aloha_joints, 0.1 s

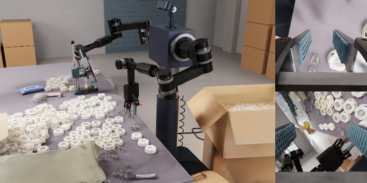R joints -12 52 -62 145 69 25, 492 -83 256, -9 85 -53, -38 -52 -77, 80. L joints 16 85 -81 105 -86 -7, 280 44 64, -1 1 -100, 94 35 -1, 37. Camera 868 1736 873, -33 -88 -34, -94 35 0
[0.283, 1.481, -1.410, 1.828, -1.509, -0.125, 0.44, -0.215, 0.904, -1.085, 2.531, 1.199, 0.439, 0.94]

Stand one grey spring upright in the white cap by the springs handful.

[0.285, 1.611, -1.351, 1.843, -1.526, -0.187, 0.46, -0.215, 0.904, -1.085, 2.531, 1.199, 0.439, 0.98]
